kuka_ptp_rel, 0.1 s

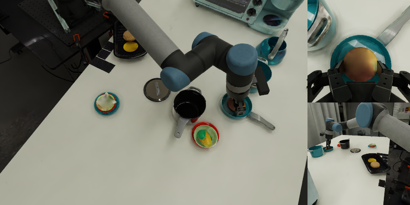R joints -188 -25 37 -112 -77 -51, 926 61 29, 20 20 -96, 70 -71 0, 60. Camera 930 -405 730, -31 33 -89, 75 66 -1

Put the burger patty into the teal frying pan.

PTP_REL {A1 0.02, A2 -0.08, A3 0.07, A4 0.01, A5 0.00, A6 0.02}
GRIP(50.3)
